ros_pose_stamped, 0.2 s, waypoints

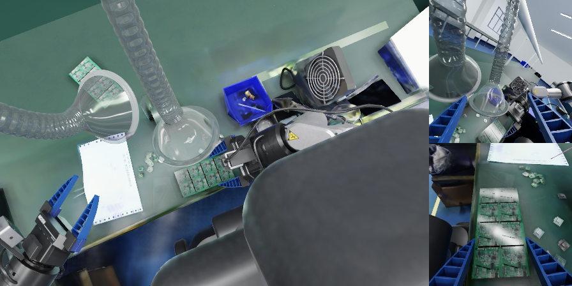R 196 16 18, 3 77 -64, 100 -4 0, 76. L 243 287 290, 58 -81 1, -65 -45 61, 94. Camera 135 55 950, 14 -6 -99, -39 -92 0
right_pose: {position: {x: 0.1964, y: 0.0160, z: 0.0177}, orientation: {x: -0.654, y: -0.627, z: -0.306, w: 0.294}}
right_gripper: {position: 0.0765}
left_pose: {position: {x: 0.2433, y: 0.2870, z: 0.2897}, orientation: {x: 0.696, y: -0.103, z: 0.492, w: 0.513}}
left_gripper: {position: 0.0936}

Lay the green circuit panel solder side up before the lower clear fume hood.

right_pose: {position: {x: 0.1965, y: 0.0161, z: 0.0169}, orientation: {x: -0.654, y: -0.627, z: -0.306, w: 0.294}}
right_gripper: {position: 0.0915}
left_pose: {position: {x: 0.2432, y: 0.2864, z: 0.2894}, orientation: {x: 0.693, y: -0.099, z: 0.492, w: 0.517}}
left_gripper: {position: 0.0939}
